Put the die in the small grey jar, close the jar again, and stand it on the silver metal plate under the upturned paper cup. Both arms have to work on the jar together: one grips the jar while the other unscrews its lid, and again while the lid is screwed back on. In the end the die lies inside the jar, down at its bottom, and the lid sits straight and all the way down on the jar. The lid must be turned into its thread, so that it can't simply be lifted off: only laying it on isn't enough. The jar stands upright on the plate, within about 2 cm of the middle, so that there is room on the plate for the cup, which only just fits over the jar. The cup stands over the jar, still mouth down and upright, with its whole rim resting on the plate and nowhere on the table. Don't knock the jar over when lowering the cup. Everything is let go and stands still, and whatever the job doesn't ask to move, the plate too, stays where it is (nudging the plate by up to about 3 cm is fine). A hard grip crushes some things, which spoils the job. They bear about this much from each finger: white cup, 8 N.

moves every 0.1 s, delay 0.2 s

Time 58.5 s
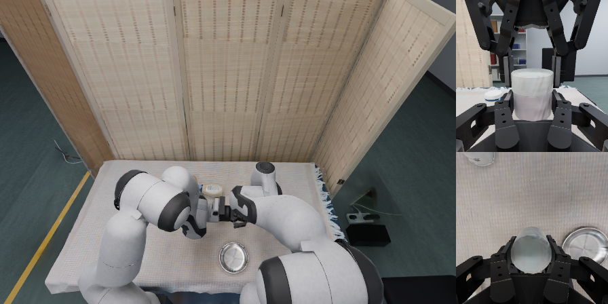C548 R535739376499600500492500400048e542614275 L537745376600501497497500400045e451636332

R500496498
R500496498
R500496498
R500496498
R500496498
R500496498
R500496498
R500496498
R500497498
R500497498
R500497498
R500497498
R500497498
R500497498 L500500500500500500540
R500497498 L500500500500500500540
R500497498 L500500500500500500540
R500497498 L499503500500500501534
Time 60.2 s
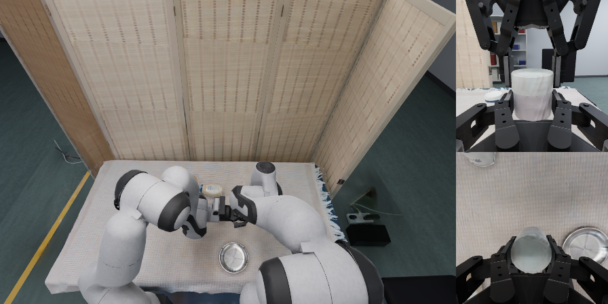C548 R536739376499600501492501400048e542614275 L538744376600499496496500400051e451636332

R500497499 L498506501500500502522
R501496500 L497508502500499503510
R500496501 L497509502500499503500
R499496502 L497509502500499503500
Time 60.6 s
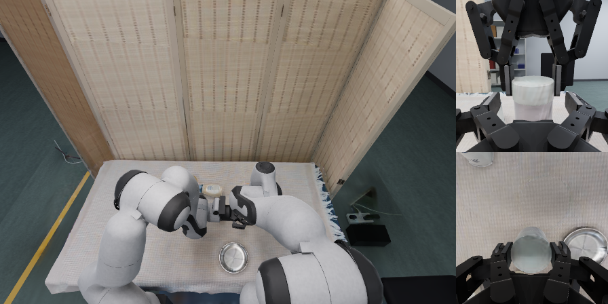C548 R536739375500600499492499400048e541614275 L538743375600497496496500400085e451636332

R499495502 L498508501500499503500
R499495502 L499507500
R499496502 L499505499
R500497501 L500503499
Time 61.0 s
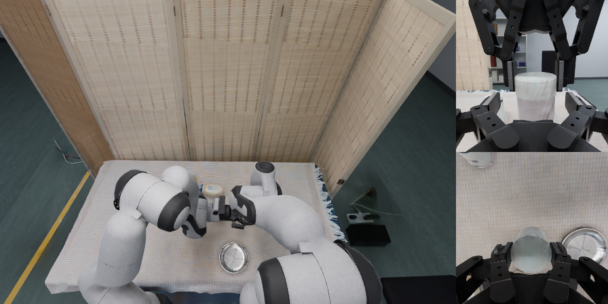C548 R536738376500600499492499400048e541614275 L537744376600500497497500400085e451636332

L500502498
L489501499
L477501499
L463500500501503501500
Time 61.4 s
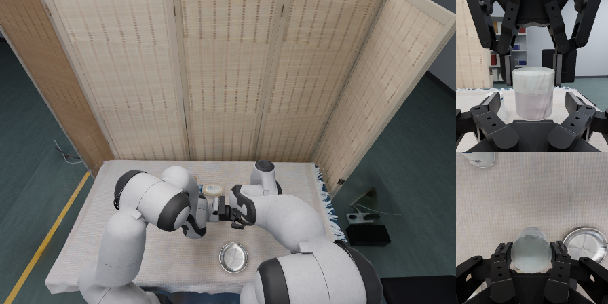C548 R536738376500600499492499400048e541614275 L537745376600500497497500400085e451636332

L452498499502506501500
L458494498502507500500
L458491497503512502500
L458489494504518504500
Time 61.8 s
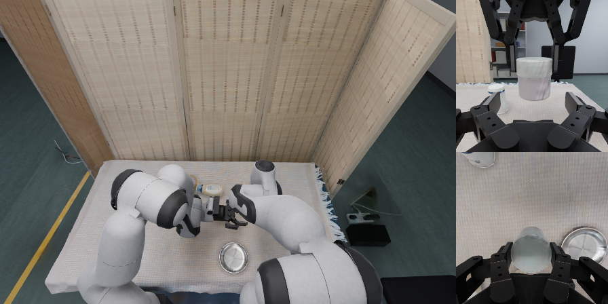C548 R536737376500600499492499400048e541614275 L527747377600503495495499400085e448636333

R494508489 L456487493504523506500
R488514479 L453486497504525507500
R482521468 L457486499503523507500
R477525462 L462488499503521506500
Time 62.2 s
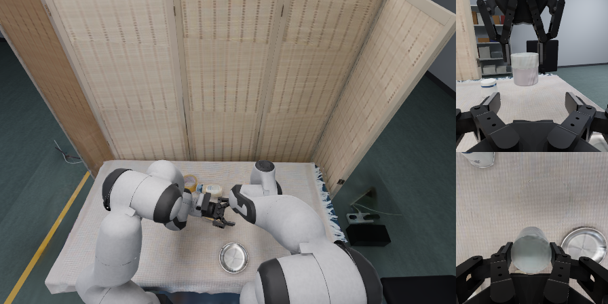C548 R535738375500600499492499400048e541614274 L514746375597510477477502403085e443635334

R475526459 L467489497502519505500
R482519470503501500490 L478492496501514503500
R483518470503501500490 L478492496501514504500
R482519470503501501490 L475492495501515504500
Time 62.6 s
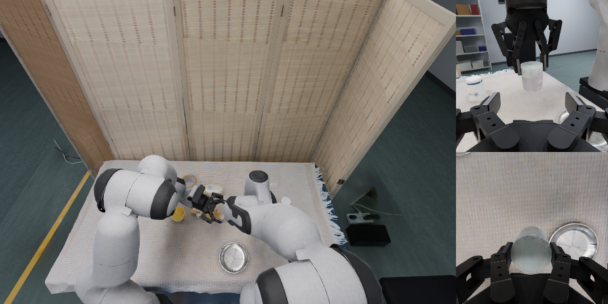C548 R529746364501600497493497400048e540614271 L504744376591516462461504408085e440634335

R478522466503500501490 L470491495501517505500
R482518472 L474491498501514504500
R481519470 L472491499501514504500
R482519470 L472491498501515505500
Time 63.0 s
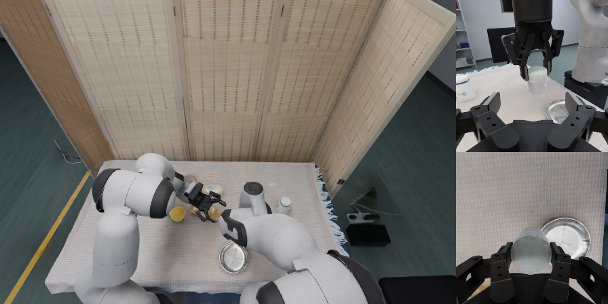C548 R524751356500600497492497400048e540615268 L498743375585521452450504414085e439634335

R481519470 L472492496501515505500
R482518472 L474492498500514505500
R489512481503500500490e448515466 L480493498500510503500
R496509487504499499490e443520461 L481494498500510503500
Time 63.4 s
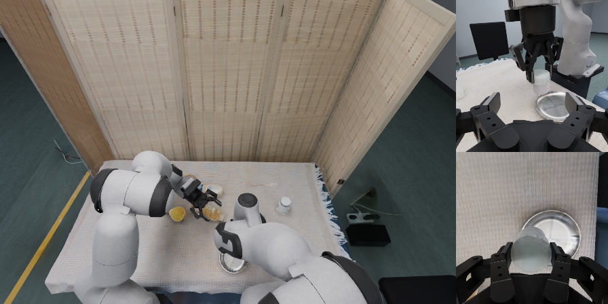C548 R517757347499600496491496401048e537616265 L491742375578526443440503420085e438634335

R503508490504498498490 L481495497500510503500
R504506490503498497490 L480495497499510503500
R503504491503498497490 L481494498499509503500
R501503492502498498490 L482495498499509503500
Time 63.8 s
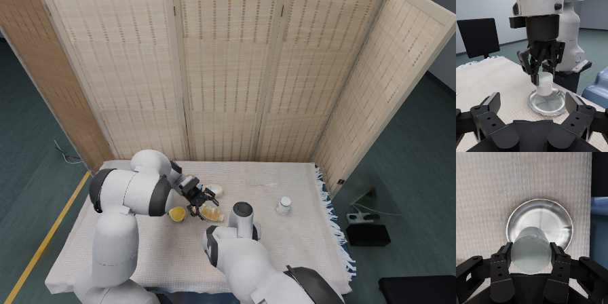C548 R514760343498600498490498401048e524620257 L488741374573528438435503424085e437634336

R500503493502498499490 L483496498499508503500
R500504494502498499490 L484496498499508503500
R500504494502497499490 L484496498499508502500
R501503495501497499490 L485496498499507502500
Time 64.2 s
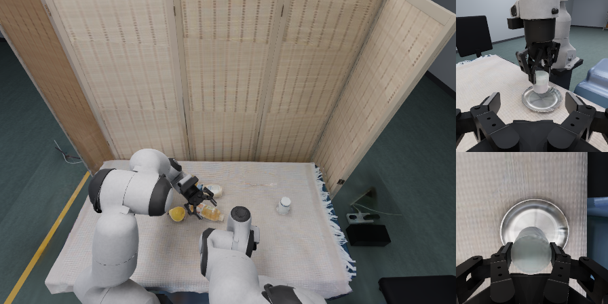C548 R513761340499600499490499401048e517624251 L485740374569530435431502428085e437634336

R502501498 L488497499499506502500
R503500500 L490498499498505501500
R502500501 L491498498498504501500
L491498498498504501500
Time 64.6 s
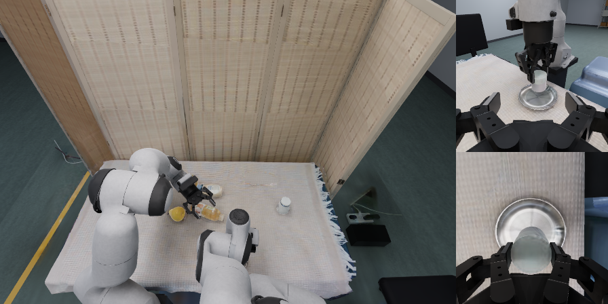C548 R513762339500600499490499400048e514627248 L483740374567531433429502429085e437634336

L491499498498504501500
L492499500498503501500
L495500501
L498501501
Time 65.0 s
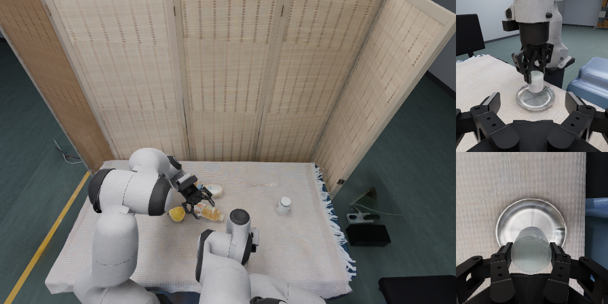C548 R513762339500600499492499400048e514627247 L482739374566531431427501431085e437634336

L500502501
hold
hold
hold
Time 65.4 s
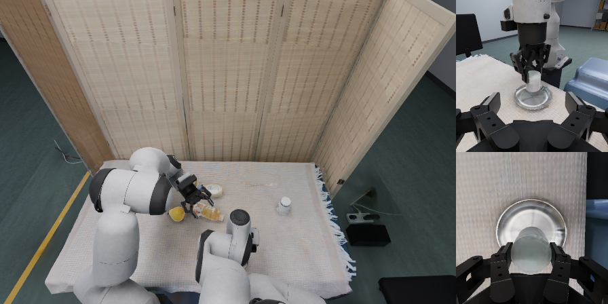C548 R514762339500600499492499400048e514628247 L481740374565531430427500432085e437635337

hold
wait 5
R500508500
R500514500
R500518499
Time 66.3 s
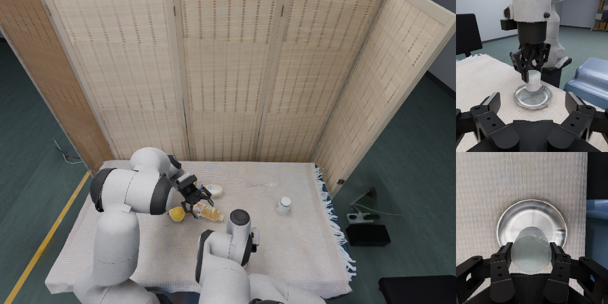C548 R514762339500600500492500400048e513628247 L481740374565531430427500432085e437635337

R498520498
R495519497498500502490e499484542
R493518497497501503490e500484542
R491516498497500503490
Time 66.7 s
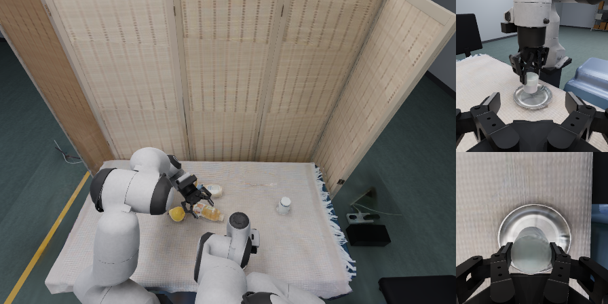C548 R516766339503600502493502400048e511627251 L481740374565530430427500432085e437635337

R490514499498500503490
R487513501498500504490
R485511501498500505490
R484509501498500505490e504490531
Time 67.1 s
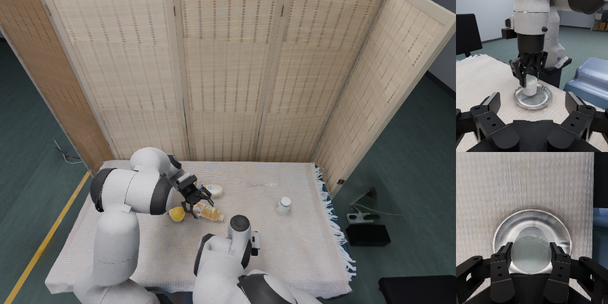C548 R518770338504600502492502400048e510625258 L481740374565530430427500432085e437635337

R484506501498501505490e505492524
R485503501498500504490
R486502502499500504490
R486501502499500504490
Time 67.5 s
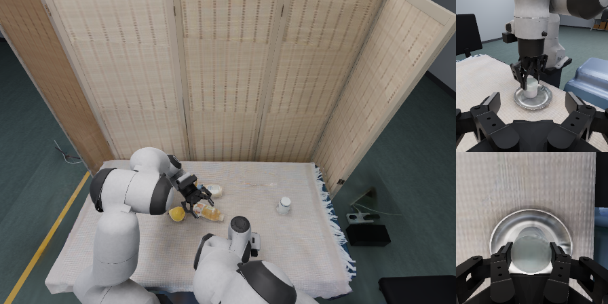C548 R517771338503600501492501400048e510624262 L481739374565531430427500432085e437635337

R486501502499500504490
R488501502499500503490
R491501501499500503490
R496502500
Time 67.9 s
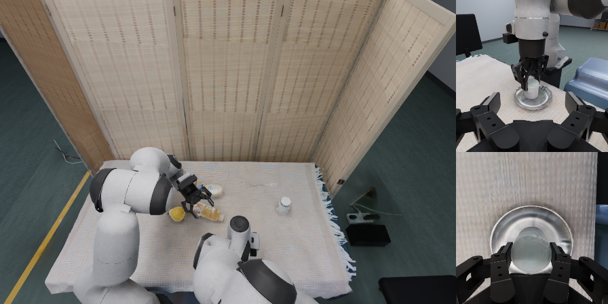C548 R515771339501600501492501400048e510623263 L481739374565531430427500432085e437635337

hold
hold
hold
hold
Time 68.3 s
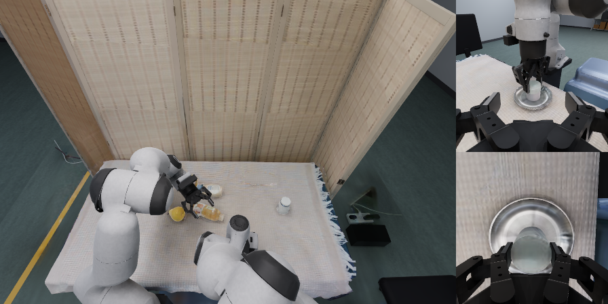C548 R513772339499600500492500400048e512622266 L481739374565531430427500432085e437635337

hold
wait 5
R501499500500500499537
R501499500500500499537
R501499500500500499537
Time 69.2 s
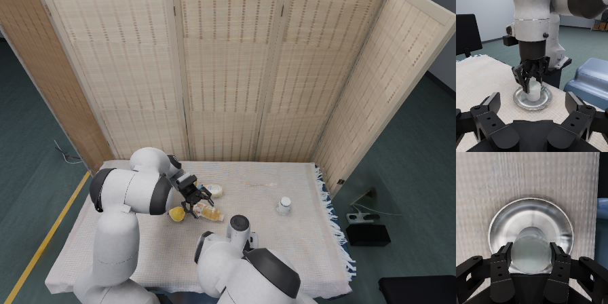C548 R513772339499600500492499400048e512622267 L481739374565530430427500432085e437635337

R501499500500500499530
R501499500500500499518
R501499500500500499507
hold
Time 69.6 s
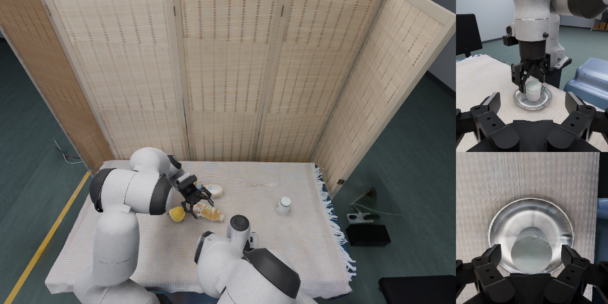C548 R513772339499600500492500400085e512622267 L481740374565531430427500432085e437635337

hold
hold
hold
hold
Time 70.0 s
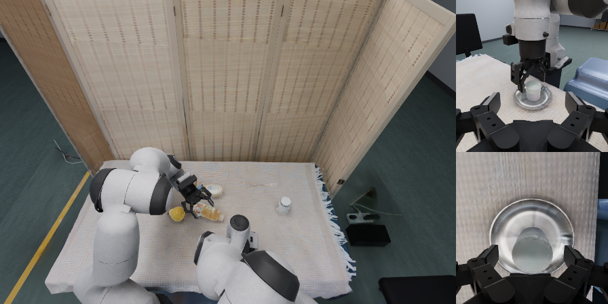C548 R513772339500600500493500400085e511622266 L481740374565531430427500432085e437635337

hold
hold
R500487499
R500474499
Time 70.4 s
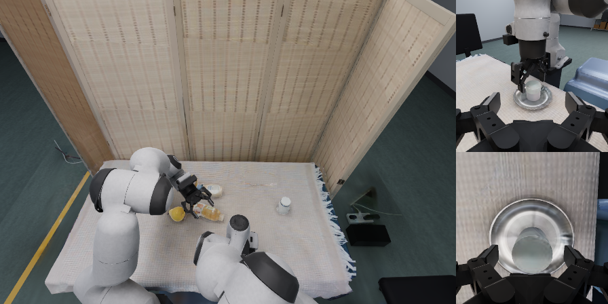C548 R513772339500600500492500400085e511623263 L481740374565531430427500432085e437635337

R510457509
R522445518503499498500
R534454528504500497493
R541468533504500497493
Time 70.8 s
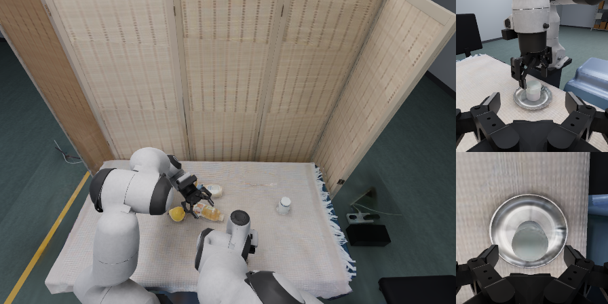C548 R513763340498600496492496400085e512626254 L481740374565531430427500432085e437635337

R542483533502500498494
R532495524
R529500526498499502500e487486548
R527502530498498503500e493480559
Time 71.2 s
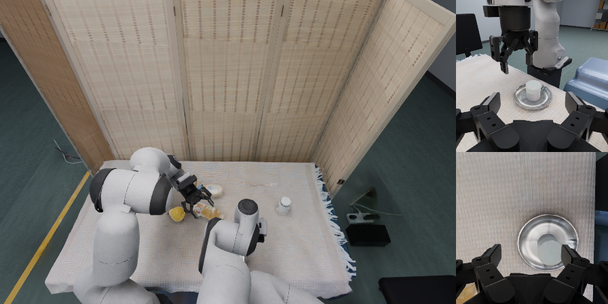C548 R525754348503600502490502400078e508631247 L481740374565531430427500432085e437635337

R528504535497497503500
R521506530497497504500
R520508533498498505500
R521509535498498505500
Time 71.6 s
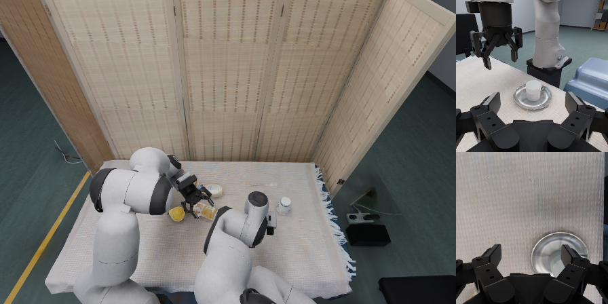C548 R535752355504600501490502401078e504629257 L481740374565531430427500432085e437635337

R526509538499497504500
R519509532499497505500
R520509534499497505500
R522508536499497505500
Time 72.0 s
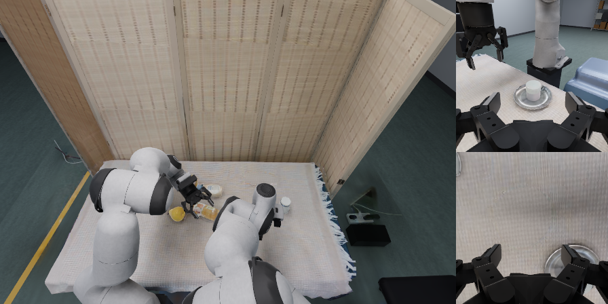C548 R543752363504600500490501401078e506624271 L481740374565531430427500432085e437635337

R527507540500497505500
R521507534500498506500
R522507536501498507500
R523507538501498507500
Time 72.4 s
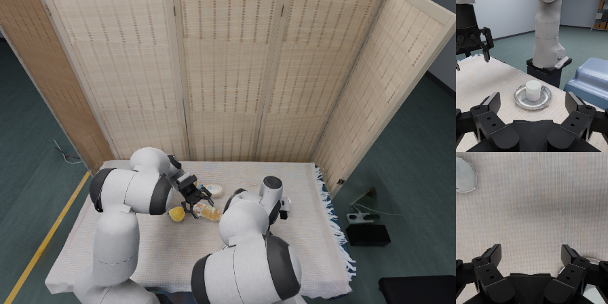C548 R552753371505600499490499400078e512621284 L481740374565531430427500432085e437635337

R527507542501498506500
R520506537502499507500
R520505539503500508500e566491535
R518504538503500508500e572493529
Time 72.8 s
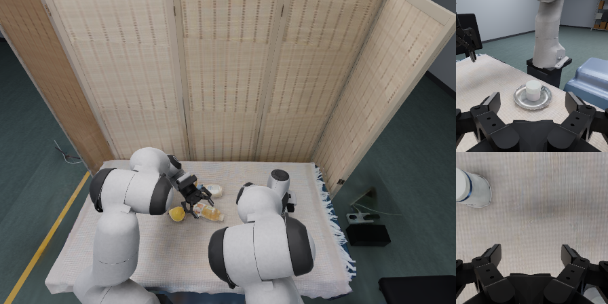C548 R561754378507600497492497400078e521619294 L481740374565531430427500432085e437635337

R514502534504501507500
R514499535505501508500
R511496532506501508500
R510494528505500506500
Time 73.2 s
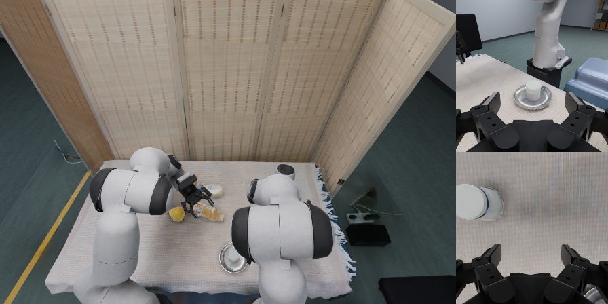C548 R567756384505600495492496400078e531618303 L481740374565531430427500432085e437635337

R518493532505499505500
R523493536504499504500
R529494537504499504500
R532495535503499502500
